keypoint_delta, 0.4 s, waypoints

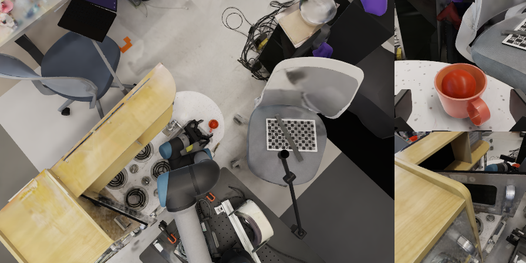R 44 1425 322, 75 43 51, 56 0 -83, 85. Camera 1483, -1 98 21, 100 1 0

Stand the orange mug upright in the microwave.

R537519526497501503502500495
